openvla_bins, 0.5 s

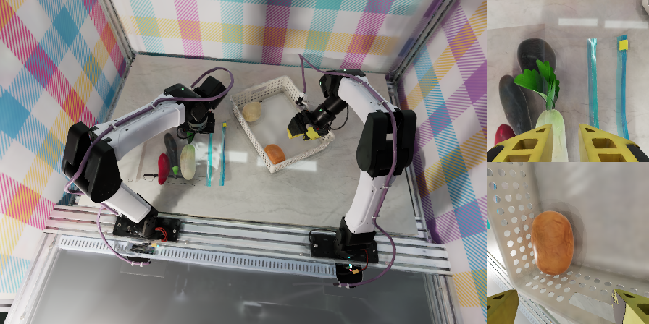R 183 -84 896, -54 54 65, 77 2 63, 69. L -145 -116 863, -15 2 99, 99 8 15, 18. Camera 860, 2 -47 -88

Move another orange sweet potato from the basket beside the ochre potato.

122 133 136 127 125 126 176 128 128 128 128 128 128 47
